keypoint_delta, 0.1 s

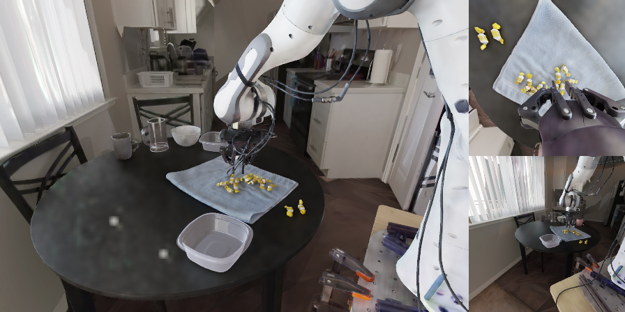R 13 421 816, -2 100 2, -100 -2 4, 30. Camera 509, 0 41 91, 100 0 0

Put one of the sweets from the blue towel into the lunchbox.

R490503512510499495501501499
